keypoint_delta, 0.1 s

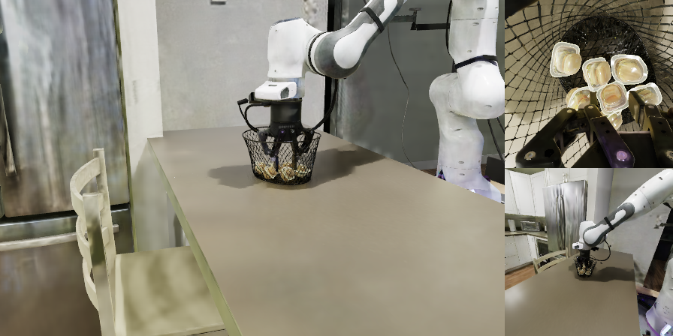R 79 300 1094, 0 100 -1, 98 0 18, 42. Camera 334, 0 27 96, 100 1 0

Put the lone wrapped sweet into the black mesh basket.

R497502500501500503500500503
